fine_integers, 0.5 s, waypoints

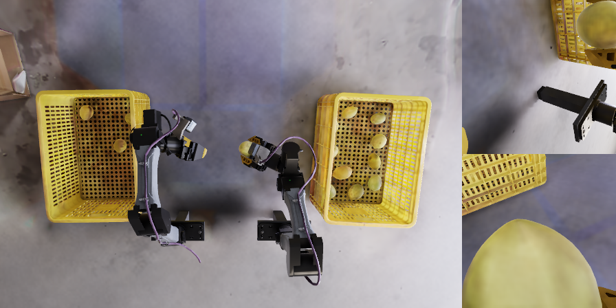R 336 -59 286, 34 82 -46, 91 -41 -8, 54. L 348 116 329, -16 -77 -62, -20 -59 78, 79. Camera 489 -1 1500, -14 0 -99, 0 -100 0
33650,-5936,28601,-19285,-11771,-11081,5444,34788,11604,32930,22204,-3131,-653,7930

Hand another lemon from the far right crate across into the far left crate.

33444,-1526,29008,-17603,-12498,-11601,4818,34840,7555,32681,21422,-2715,-1368,8052
